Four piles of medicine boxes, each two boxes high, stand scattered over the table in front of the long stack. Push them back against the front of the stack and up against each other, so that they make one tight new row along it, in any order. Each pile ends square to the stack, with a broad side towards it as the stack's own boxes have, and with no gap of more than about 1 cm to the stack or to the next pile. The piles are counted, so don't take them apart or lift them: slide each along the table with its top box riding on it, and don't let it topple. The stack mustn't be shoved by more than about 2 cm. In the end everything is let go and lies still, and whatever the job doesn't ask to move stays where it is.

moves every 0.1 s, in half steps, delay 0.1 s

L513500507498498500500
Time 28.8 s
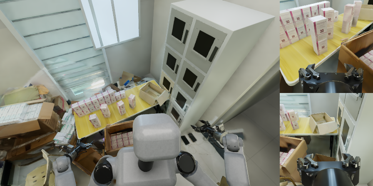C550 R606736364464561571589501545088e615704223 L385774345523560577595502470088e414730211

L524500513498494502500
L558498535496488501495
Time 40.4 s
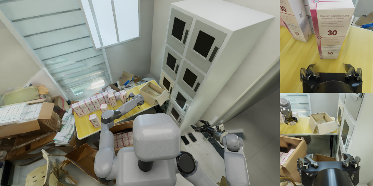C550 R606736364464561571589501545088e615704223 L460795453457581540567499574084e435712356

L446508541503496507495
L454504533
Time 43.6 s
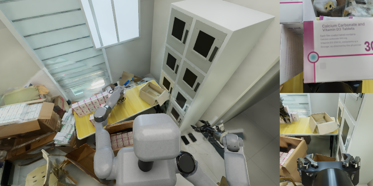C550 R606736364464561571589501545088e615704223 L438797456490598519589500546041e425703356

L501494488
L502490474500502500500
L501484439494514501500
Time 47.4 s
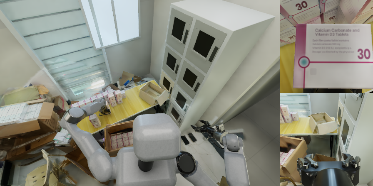C550 R606736364464561571589501545088e615704223 L407797420498598520599500510041e393667337

L499500543500468500500e530516531
L494500544500468500500
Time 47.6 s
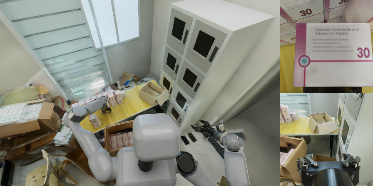C550 R606736364464561571589501545088e615704223 L408797425496598520598500522041e396668340

L493502543500468500500
L493502543502468500500
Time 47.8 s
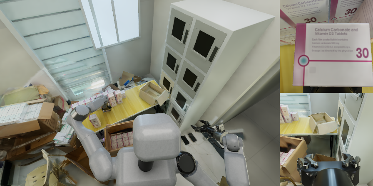C550 R606736364464561571589501545088e615704223 L407797429494598519594500533041e399670343

L492500537502478500500e498552508
L492502529500486498500e493550503
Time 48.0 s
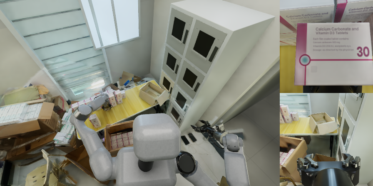C550 R606736364464561571589501545088e615704223 L406796433491598519591500542041e400674344

L496504518500492498500
L496502509
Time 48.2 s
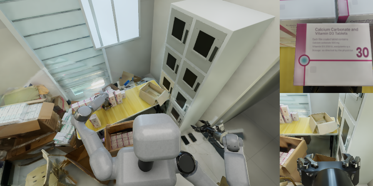C550 R606736364464561571589501545088e615704223 L405797435491598518589500546041e400678345

hold
Le491516494
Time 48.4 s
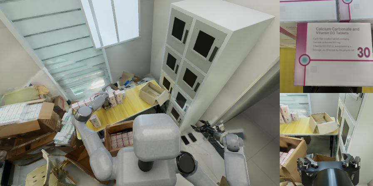C550 R606736364464561571589501545088e615704223 L405797436490598518589500546041e400679345

Le491516494
hold
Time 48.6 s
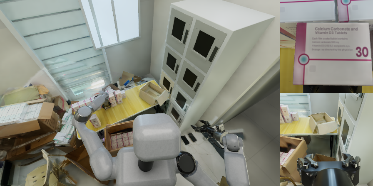C550 R606736364464561571589501545088e615704223 L405797436490598518589500546041e399680344

hold
hold
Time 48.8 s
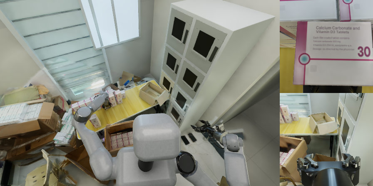C550 R606736364464561571589501545088e615704223 L405797436491598518589500547041e399680344

L507492487
L510484472
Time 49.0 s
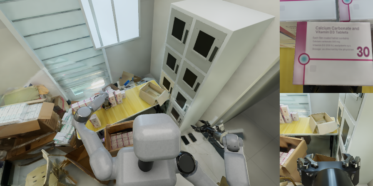C550 R606736364464561571589501545088e615704223 L405797436490598518588500547041e398680344

L526468436e437490443
L539454406502502502500e419492421
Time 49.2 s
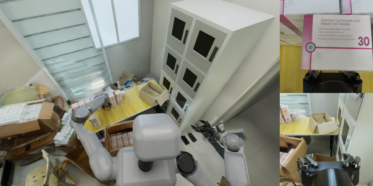C550 R606736364464561571589501545088e615704223 L405795432489598518588501547041e395679340

L555448387506502501500
L564446377507504504500
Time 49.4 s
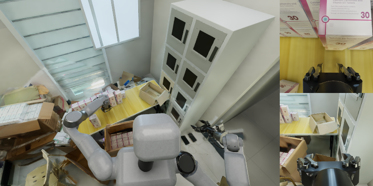C550 R606736364464561571589501545088e615704223 L408790422487597519587502549041e387677332

L550448368508502508500e432504401
L540454363508502508500e436520398
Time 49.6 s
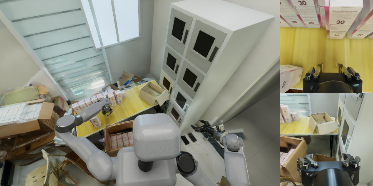C550 R606736364464561571589501545088e615704223 L412785410484596522587503549041e380676323

L520460363511504505500
L497462366514506503500
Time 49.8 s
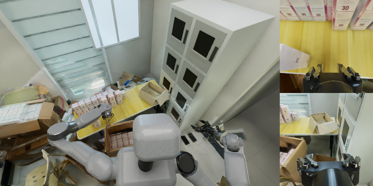C550 R606736364464561571589501545088e615704223 L414780396481595526587504550041e373677312

L447486388512512501500
L413510411511520496500e465534306
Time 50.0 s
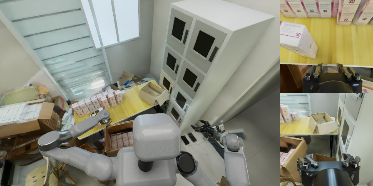C550 R606736364464561571589501545088e615704223 L411777384481593531588502547041e368679297

L402540444509520498500e483530345
L411558468506520501500
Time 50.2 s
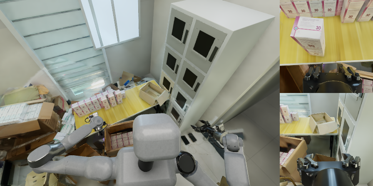C550 R606736364464561571589501545088e615704223 L402779377485592536592499539041e365681280

L438552484502514502500
L455540488501506504500
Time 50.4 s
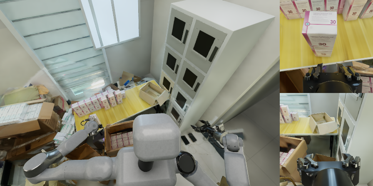C550 R606736364464561571589501545088e615704223 L395785375488591539595499532041e365683272

L480516498
L491506496
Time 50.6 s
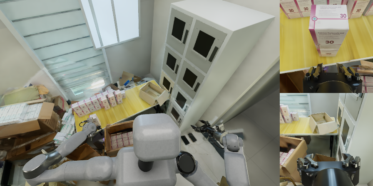C550 R606736364464561571589501545088e615704223 L392788374488591540595500530041e365683270

L496498499
L496498499
